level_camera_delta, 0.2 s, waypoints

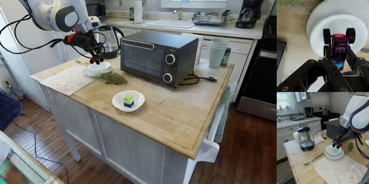R -252 301 848, 12 93 35, -93 -1 36, 34. Camera 413, -2 55 84, 100 4 0

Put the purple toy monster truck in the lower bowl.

R500511525500500498466
